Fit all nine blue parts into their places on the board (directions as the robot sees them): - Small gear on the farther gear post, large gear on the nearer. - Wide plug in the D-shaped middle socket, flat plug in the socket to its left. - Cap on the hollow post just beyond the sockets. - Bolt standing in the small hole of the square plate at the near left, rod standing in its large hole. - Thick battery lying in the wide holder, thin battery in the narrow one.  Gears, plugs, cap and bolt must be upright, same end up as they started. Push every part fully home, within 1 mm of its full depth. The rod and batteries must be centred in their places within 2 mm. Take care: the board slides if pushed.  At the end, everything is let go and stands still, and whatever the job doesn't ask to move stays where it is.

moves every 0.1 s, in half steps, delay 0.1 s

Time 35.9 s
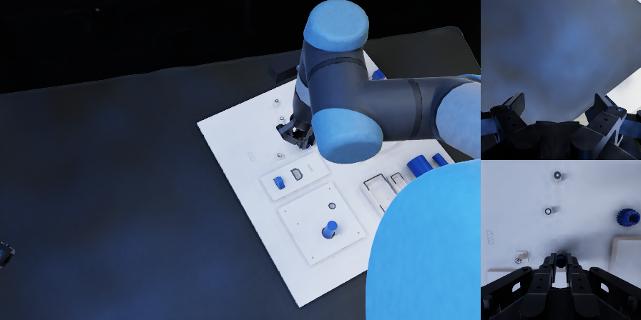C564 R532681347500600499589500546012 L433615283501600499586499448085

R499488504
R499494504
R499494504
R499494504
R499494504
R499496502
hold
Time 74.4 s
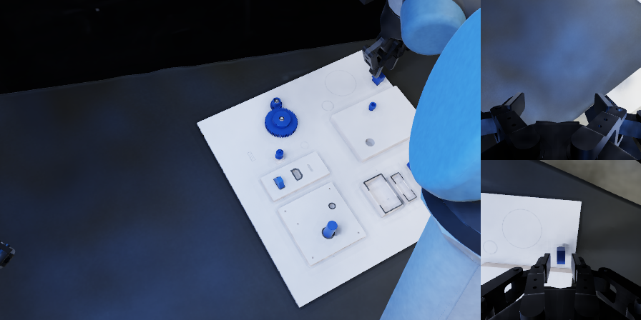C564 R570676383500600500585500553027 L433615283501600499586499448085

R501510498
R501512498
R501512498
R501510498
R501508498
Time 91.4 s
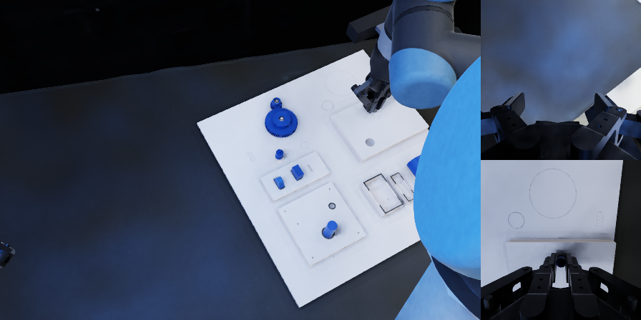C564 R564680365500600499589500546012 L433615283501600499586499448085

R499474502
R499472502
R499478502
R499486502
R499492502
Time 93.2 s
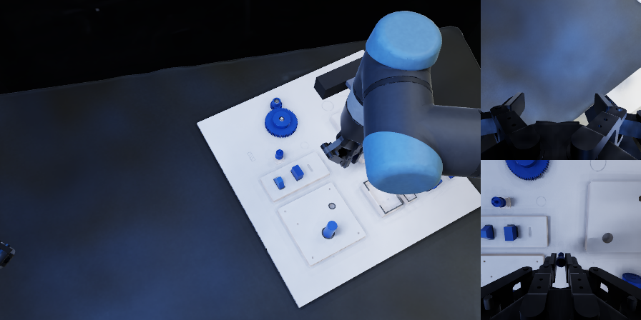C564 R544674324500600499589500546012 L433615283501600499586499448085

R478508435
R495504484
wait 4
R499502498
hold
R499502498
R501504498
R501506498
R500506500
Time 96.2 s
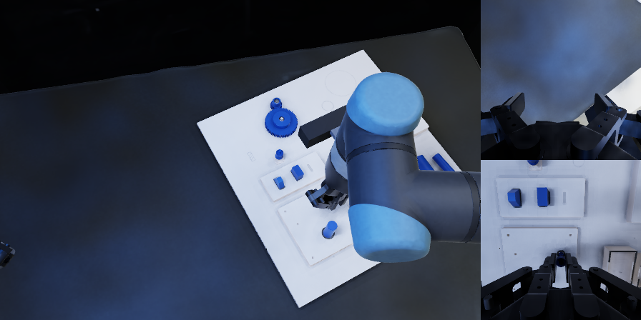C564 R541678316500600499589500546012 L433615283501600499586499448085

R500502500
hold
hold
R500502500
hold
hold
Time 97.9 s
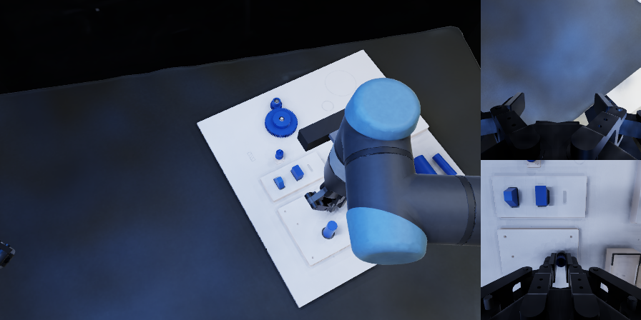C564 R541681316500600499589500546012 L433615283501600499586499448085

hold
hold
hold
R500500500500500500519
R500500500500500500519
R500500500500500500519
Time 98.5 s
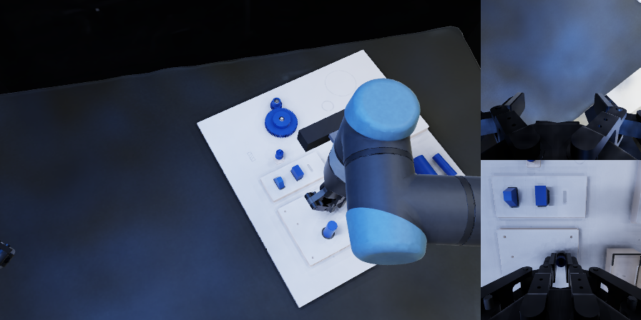C564 R541681316500600499589500546020 L433615283501600499586499448085

R500500500500500500510
hold
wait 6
R500488500
R500476500
R500466500
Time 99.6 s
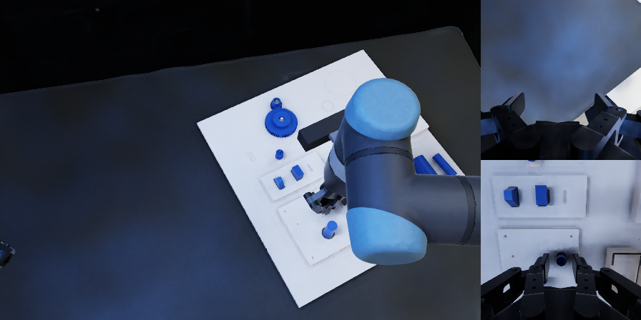C564 R541679316500600499589500546030 L433615283501600499586499448085

R499470502
R501482502
R501492504
R501496502
R499496502
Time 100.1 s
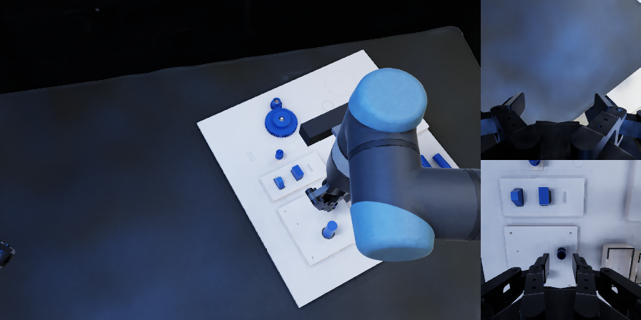C564 R541676316500600499589500545030 L433615283501600499586499448085

R499496502
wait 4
R515498511
R560498535
R619496562
R668496572
R688496562
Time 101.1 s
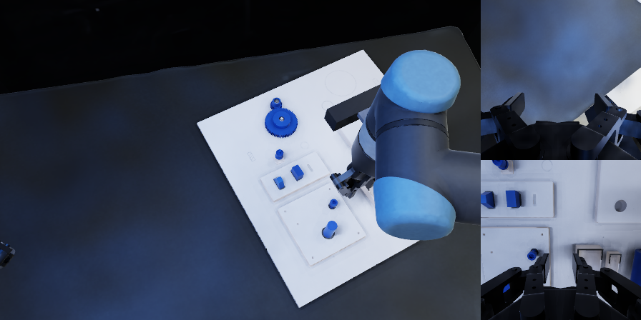C564 R559675325500600500589500546030 L433615283501600499586499448085

R675498543500502500500
R623500521
R558502507
R515504500
hold
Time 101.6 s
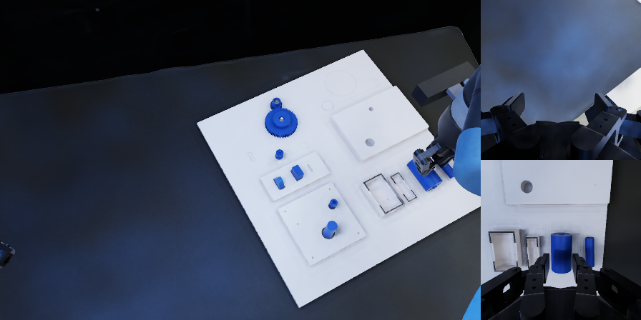C564 R583674331500600500589500545030 L433615283501600499586499448085

hold
hold
R502508501500500500514
R502512501500500500514
R500516500500498500513
R499512498
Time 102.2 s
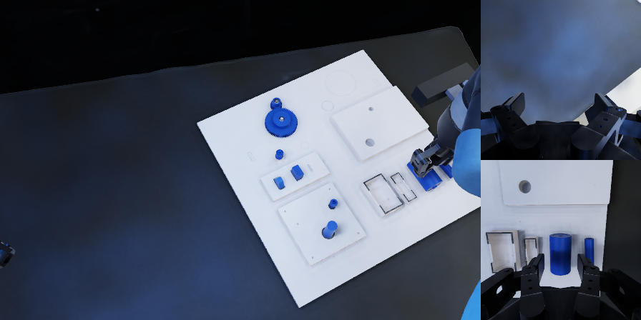C564 R583676331500600500589500545044 L433615283501600499586499448085

R499510498
R501510498
R501512498
R499512498
R499512498
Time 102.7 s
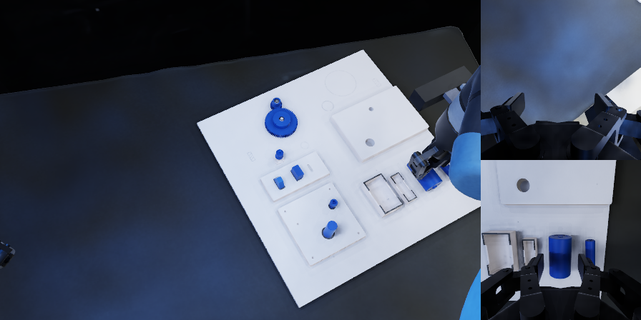C564 R583677331500600500589500546044 L433615283501600499586499448085

R499512498
R499510498
R499508498
R499508498
R499508498
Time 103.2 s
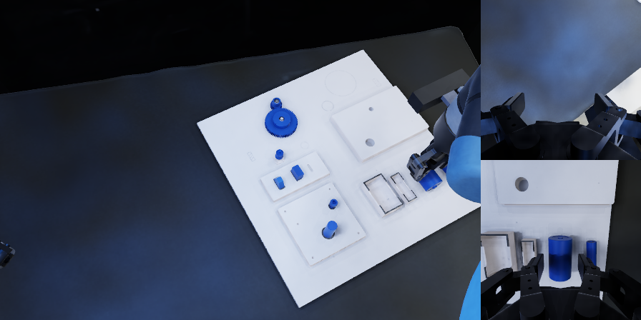C564 R583679331500600500589500546044 L433615283501600499586499448085

R499508498
R499508498
R499508498
R499508498
R499508498
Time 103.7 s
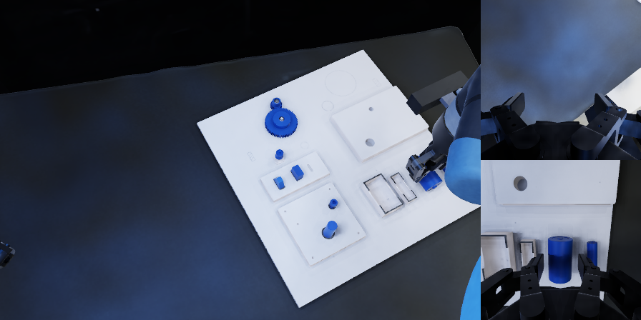C564 R583680331500600500589500546044 L433615283501600499586499448085

R499510498
R499510498
R499508498
R499504498
R499502498
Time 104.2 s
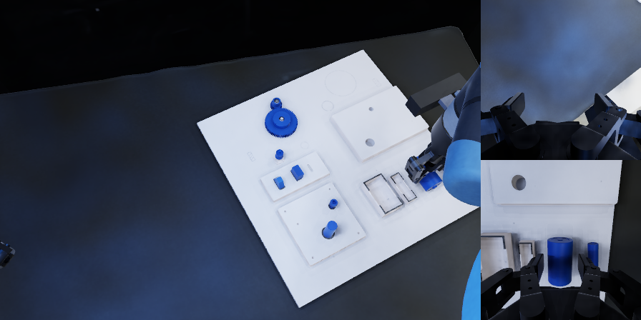C564 R583681331500600500589500546044 L433615283501600499586499448085

R499502498
hold
R499502498499500502460
R501502498500500500460
R501502498500500500460
R500500500500500500469
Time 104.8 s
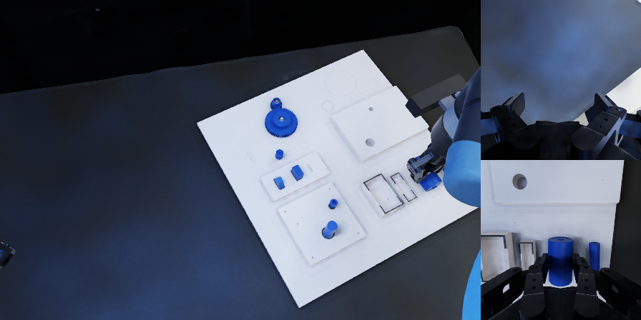C564 R583681331500600500589500546031 L433615283501600499586499448085

R501498498498502499470
R501498498498502499470
hold
hold
hold
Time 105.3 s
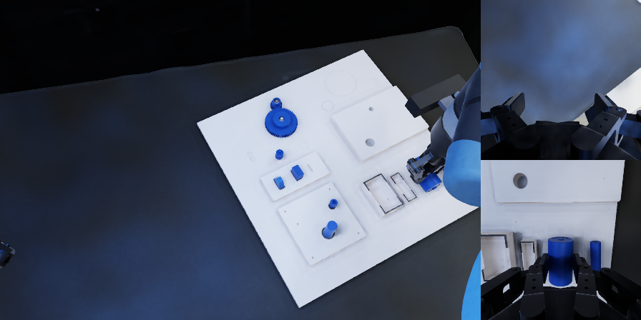C564 R583681330500600499589500545031 L433615283501600499586499448085

hold
R501486502
R501474502
R501466502
R502464501
R502464501
R501466502
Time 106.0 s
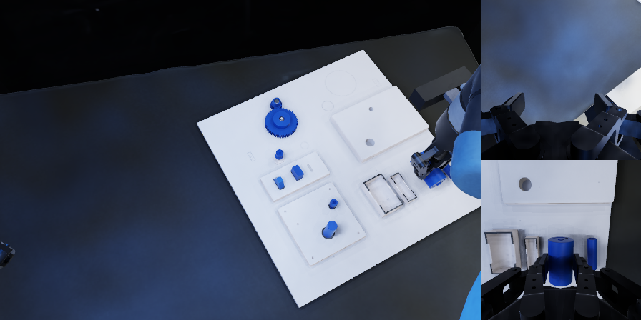C564 R583675330500600499589501545031 L433615283501600499586499448085

R501480502
R501490502
hold
hold
R457500485
R380508449502498501490
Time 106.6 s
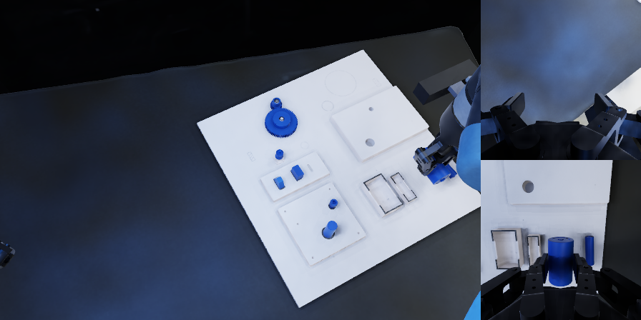C564 R578673329500600499589501545031 L433615283501600499586499448085

R352512432
R406508452
R471502485
hold
hold
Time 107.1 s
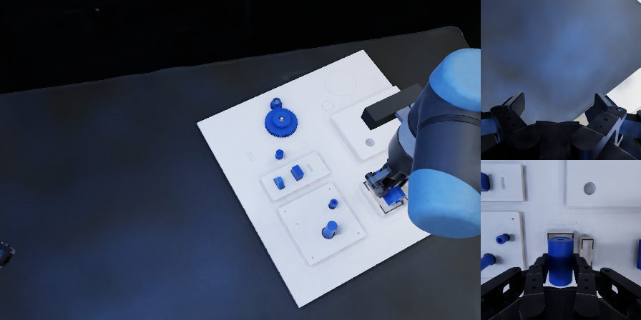C564 R563674321500600500589500546031 L433615283501600499586499448085

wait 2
R500502500
R500504500
R500506500
R501508498
R501508498
R501508498
R500508500
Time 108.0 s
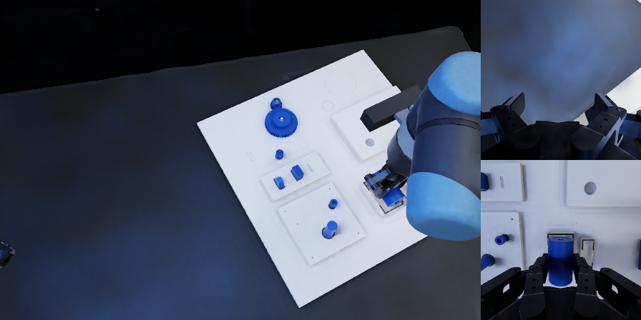C564 R563675321500600500589500546031 L433615283501600499586499448085

R500508500
R500508500
R499506498
R499506498
R499506498
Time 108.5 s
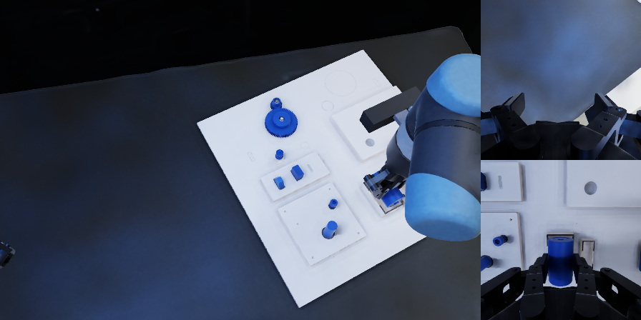C564 R563676321500600500589500546031 L433615283501600499586499448085

R500506500
R500506500
R500506500
R501508498
R499508498
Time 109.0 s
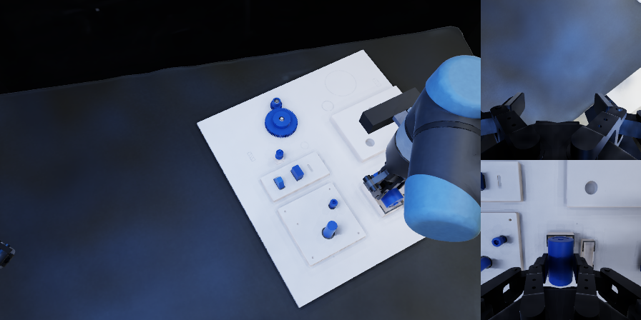C564 R563677321500600500589500546031 L433615283501600499586499448085

R499510498
R500508500
R500508500
R500508500
R500508500
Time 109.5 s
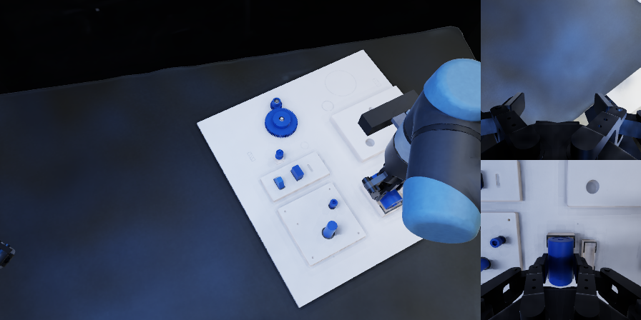C564 R563678321500600500589500546031 L433615283501600499586499448085

R501508498
R501508498
R501508498
R500508500
R500508500
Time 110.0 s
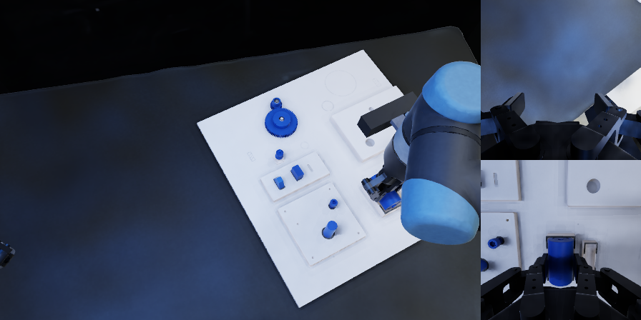C564 R563679321500600500589500546031 L433615283501600499586499448085

R501508498
R501506498
R501504498
hold
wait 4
R500500500500500500514
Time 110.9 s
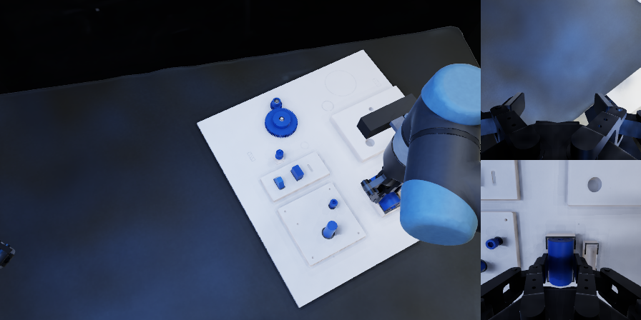C564 R563680321500600500589500546031 L433615283501600499586499448085

R500500500500500500510
R500500500500500500510
hold
hold
hold
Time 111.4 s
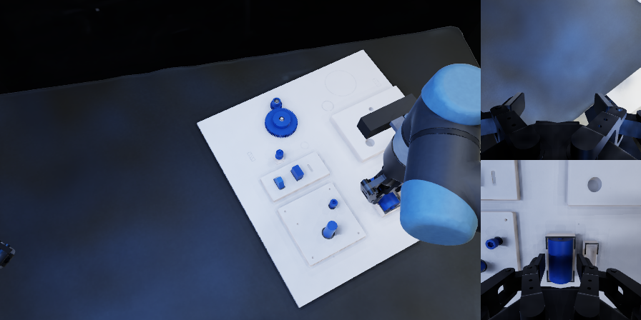C564 R563680321500600500589500546041 L433615283501600499586499448085

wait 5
R500488500
R500476500
R500466500
R499464502
R499466502
R501478502
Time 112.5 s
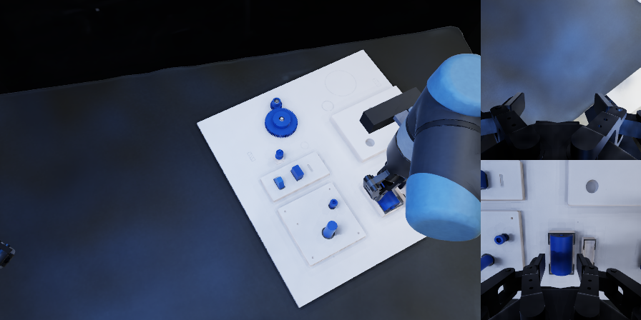C564 R563675321499600500589501546041 L433615283501600499586499448085

R499488502
R499496502
R499496502
R501496502
R499496502
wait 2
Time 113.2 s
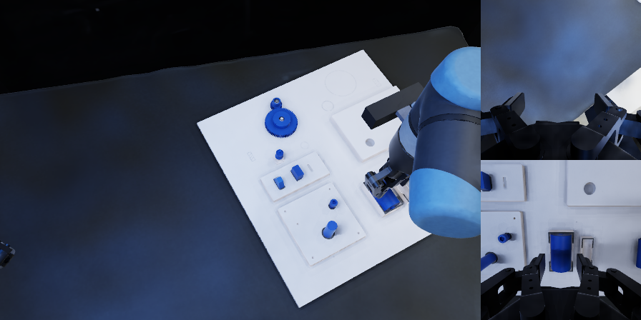C564 R563673321500600500589500546041 L433615283501600499586499448085

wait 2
R517502512500498500500
R560510537500496500500
R612520564500492500500
R651530573500490500500
R654534564500490500500
R615528540500494500500
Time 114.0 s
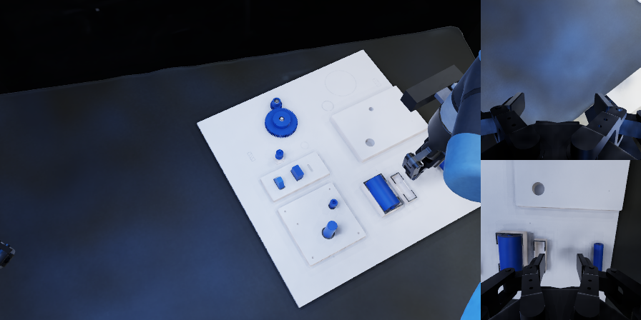C564 R587677333500600500586500551041 L433615283501600499586499448085

R555516517
R514506502
hold
hold
hold
R500506500498500499487
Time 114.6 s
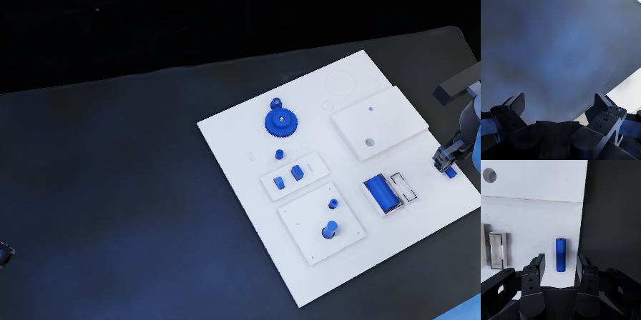C564 R594679335500600500586500552041 L433615283501600499586499448085

R500508500498500499487
R500510500500500500488
R500508500
R499508498
R499508498
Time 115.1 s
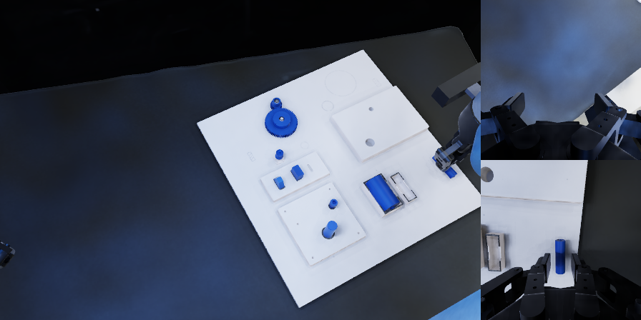C564 R594680336500600500586500552028 L433615283501600499586499448085

R499508498
R501508498
R499508498
R499508498
R499508498
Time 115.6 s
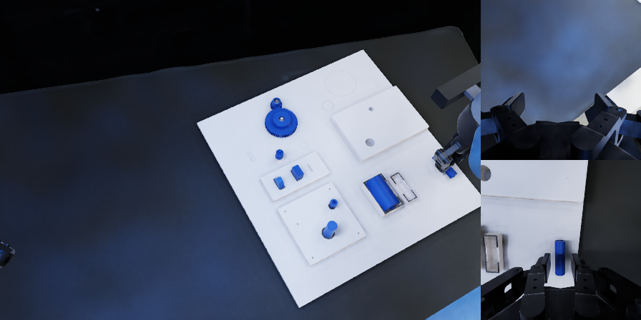C564 R594682336500600500586500552028 L433615283501600499586499448085

R499508498
R499508498
R499508498
R499508498
R499508498
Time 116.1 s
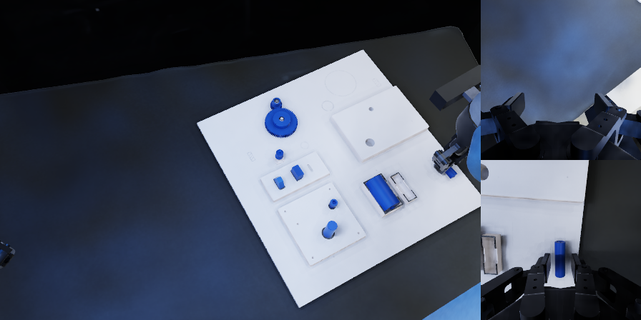C564 R594683336500600500586500552028 L433615283501600499586499448085

R499506498
R499504498
R499504498
R499504498
hold
hold
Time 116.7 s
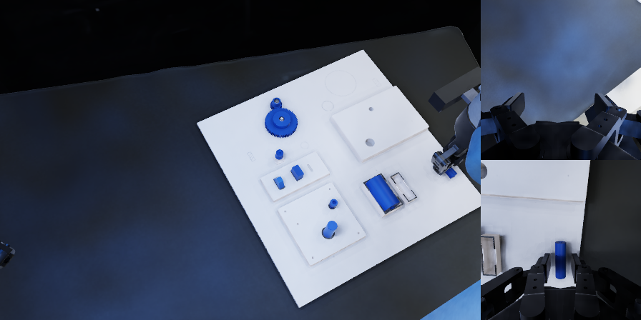C564 R594684335500600500586500552028 L433615283501600499586499448085

hold
R500500500500500500473
R500500500500498500473
R500500500500500500474
R500500500500500500487
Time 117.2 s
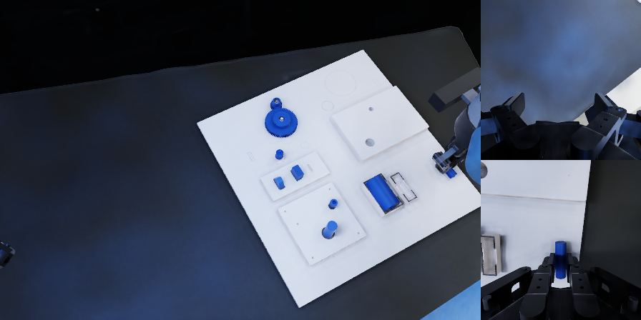C564 R594684335500600500585500552014 L433615283501600499586499448085

R500500500500500500487
R500500500500498500487
hold
hold
hold
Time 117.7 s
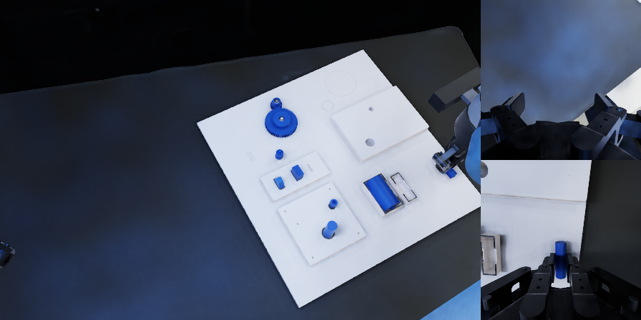C564 R594684335500600500585500552014 L433615283501600499586499448085

hold
R500488500
R500476500
R500466500
R501472502
R501482502
R501492502
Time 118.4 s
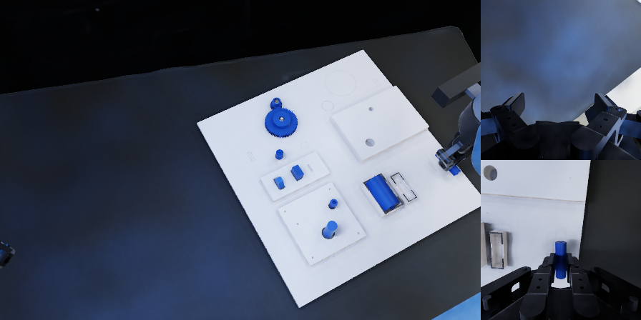C564 R594679335499600500585501552014 L433615283501600499586499448085

R501494502
R501496502
R501496502
R501496502
R501496502
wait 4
R472498489500504500490
R413496463500510500490
R364496433500514500490
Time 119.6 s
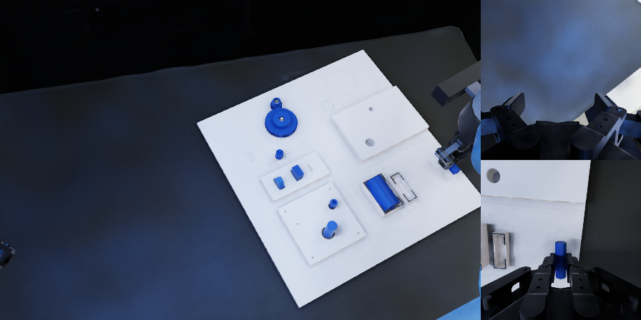C564 R588678333500600500586500550014 L433615283501600499586499448085

R376498433500512500490
R435500461500506500490
R483500488
hold
hold
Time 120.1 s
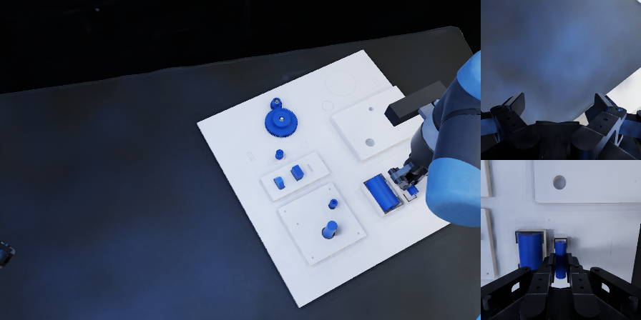C564 R573678325500600500589500546014 L433615283501600499586499448085

hold
R500504500
R500504500
R501506498
R499508498
R501508498
R500506500
R500506500
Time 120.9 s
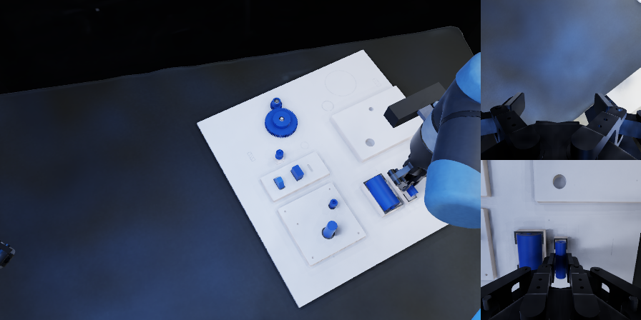C564 R573679325500600500589500546014 L433615283501600499586499448085

R498506499
R498508499
R499508498
R499508498
R501506498
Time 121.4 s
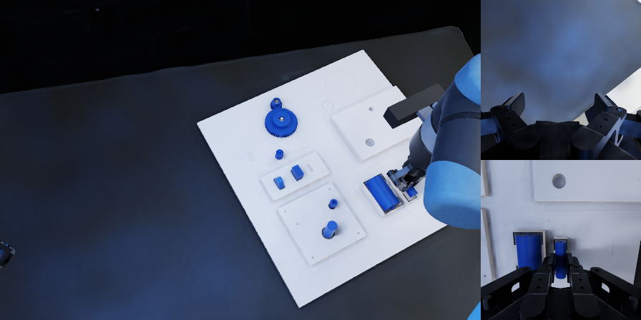C564 R573680325500600500589500546014 L433615283501600499586499448085

R500506500
R500506500
R498506499
R498506499
R498506499
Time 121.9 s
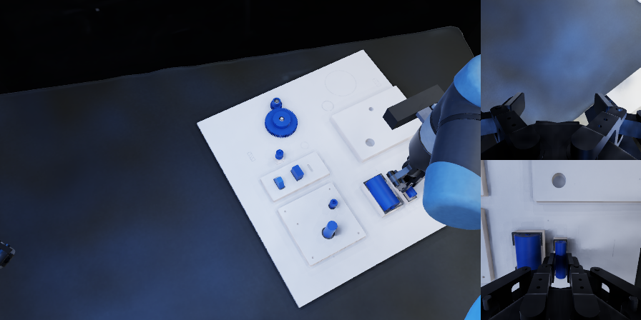C564 R573680325500600500589500546014 L433615283501600499586499448085

R499506498
R499506498
R499504498
hold
hold
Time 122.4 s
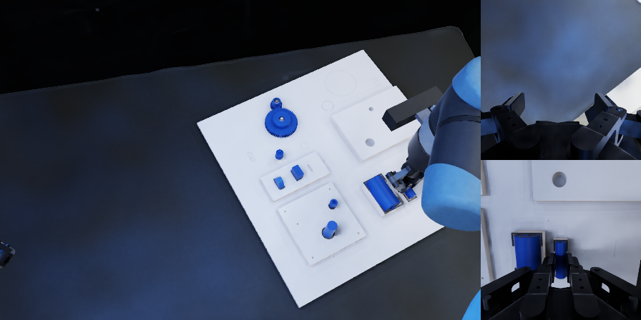C564 R573681325500600500589500546014 L433615283501600499586499448085

hold
R500502500500502500514
R500502500500502500508
R500502500500500500508
hold
hold
